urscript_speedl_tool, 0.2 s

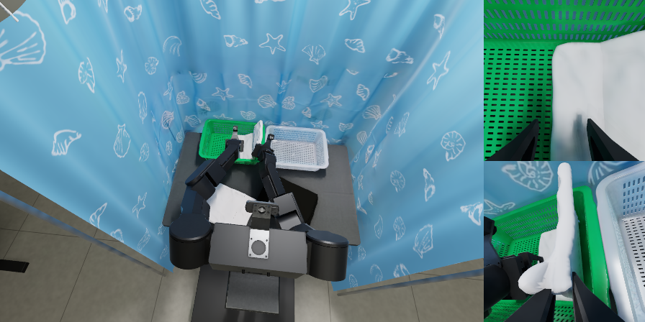R 106 1102 750, -19 55 81, 90 42 -7, 16. L -20 1199 822, 3 83 55, 100 1 -6, 48. Camera 1257, 1 86 51, 100 -2 0

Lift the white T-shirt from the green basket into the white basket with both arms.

speedl(in_tool([0.000, 0.000, 0.000, 0.00, 0.00, 0.00]), a=5) # right
rq_move(255) # right
speedl(in_tool([-0.014, -0.009, 0.020, 0.00, 0.00, 0.00]), a=5) # left
rq_move(131) # left
